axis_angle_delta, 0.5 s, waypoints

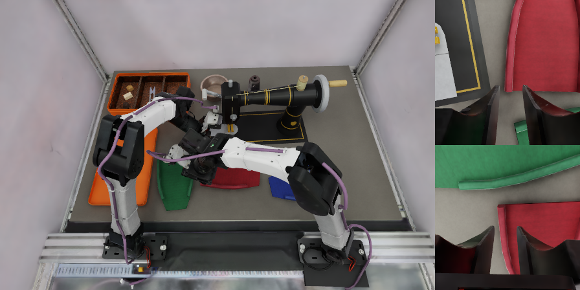R 221 93 57, 8 38 -92, 98 -21 0, 29. L 344 83 56, -18 -72 -67, -98 8 17, 29. Camera -100 10 858, 49 4 -87, 2 -100 -4

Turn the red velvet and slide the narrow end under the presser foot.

right position: -0.4 -0.1 0.5; rotation: -0.43 0.08 0.90 3.2; gripper: 2.8
left position: -0.4 -0.8 0.9; rotation: -0.67 0.05 -0.74 3.7; gripper: 2.8
